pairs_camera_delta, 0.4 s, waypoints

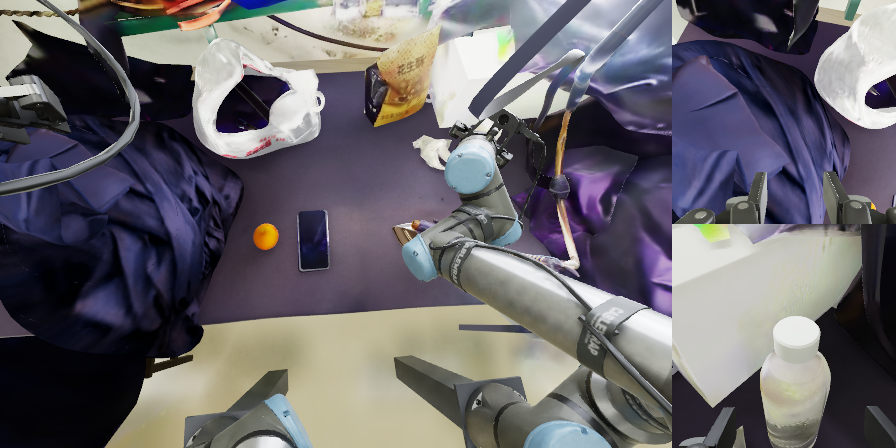R 368 -215 718, 50 -41 76, 77 61 -17, 88. L -363 -116 350, -18 -10 98, 94 -32 14, 43. Camera 745, 4 -32 -95

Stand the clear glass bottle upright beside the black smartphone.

R: position x=+24 y=-22 z=+38 rotation rx=+0.1 ry=-0.1 rz=+0.0 | L: rotation rx=-0.1 ry=+0.0 rz=-0.1 grip=-1
